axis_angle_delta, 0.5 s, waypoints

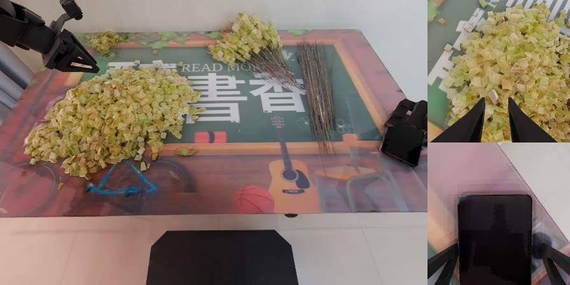R 492 -492 14, 30 -22 -93, -60 -80 0, 99. L 630 332 124, 26 -47 -84, -87 -50 1, 28. Base. Camera 220 25 441, 50 0 -87, -1 -100 -1

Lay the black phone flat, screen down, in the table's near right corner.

right position: 0.1 0.0 0.0; rotation: -0.40 -0.86 0.32 0.2; gripper: 10.0
left position: -0.2 0.2 0.1; rotation: 0.23 -0.45 -0.86 0.1; gripper: 2.9
base: 0.0 0.0 0.0
